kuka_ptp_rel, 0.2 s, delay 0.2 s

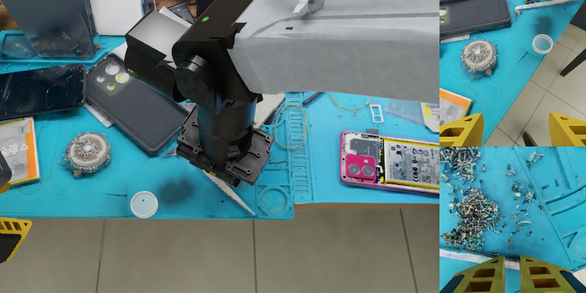R joints 55 120 88 -58 0 86, 219 11 25, -1 0 -100, -50 -86 1, 7. L joints 15 37 24 -59 41 63, 150 238 94, 41 -58 -71, -82 -58 -1, 47. Camera -9 19 537, 46 0 -89, -1 -100 0

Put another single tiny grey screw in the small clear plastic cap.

R: PTP_REL {A1 -0.45, A2 0.40, A3 0.06, A4 0.24, A5 0.03, A6 -0.22}
R: GRIP(6.0)
L: GRIP(46.1)
